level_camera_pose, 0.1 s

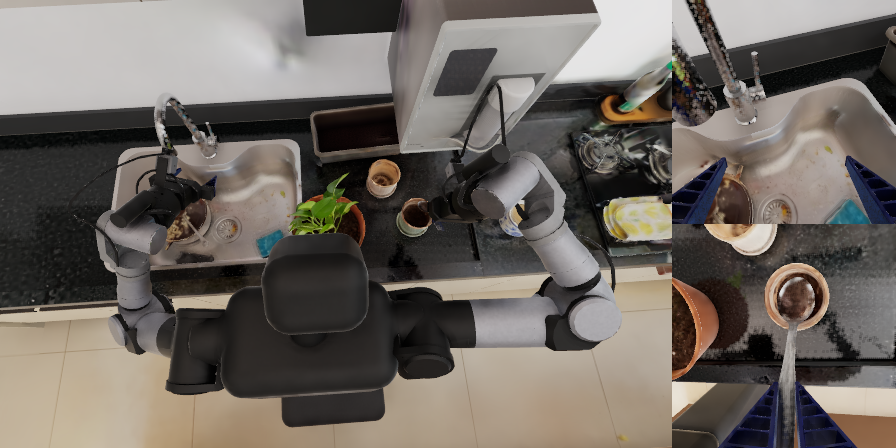R 258 819 277, -17 97 16, 99 17 1, 16. L -389 857 424, 18 56 81, 98 1 -22, 103. Camera 1058, 0 95 31, 100 0 0
R564705319483597516599517501016 L403714356518556581598501478103

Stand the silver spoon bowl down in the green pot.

R563705318483597514598517501000
